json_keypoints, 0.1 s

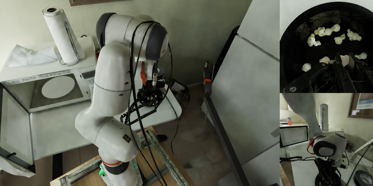R 295 -372 39, -15 6 -99, 28 96 1, 19. Camera -275 27 862, 58 -34 -74, -51 -86 0
{"arm": {"points": [313.4, -379.3, 157.1, 289.7, -391.0, 38.4, 300.4, -353.4, 39.0]}}

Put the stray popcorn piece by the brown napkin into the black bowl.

{"arm": {"points": [318.0, -385.0, 151.2, 293.8, -398.9, 32.9, 304.8, -361.5, 32.7]}}
